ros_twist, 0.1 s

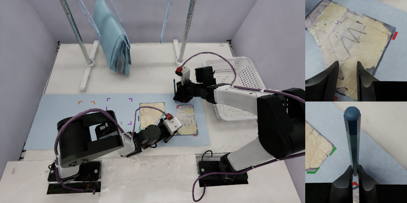R 336 -131 43, 38 62 -68, 67 -69 -26, 7. L 185 -119 27, 49 -83 -27, -86 -51 1, 24. Camera -10 7 692, 44 -3 -90, -1 -100 3

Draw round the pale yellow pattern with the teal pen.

right_twist: {linear: {x: 0.000, y: 0.000, z: 0.000}, angular: {x: 0.00, y: 0.00, z: 0.00}}
right_gripper: {position: 0.000}
left_twist: {linear: {x: 0.000, y: 0.000, z: 0.000}, angular: {x: 0.00, y: 0.00, z: 0.00}}
left_gripper: {position: 0.024}
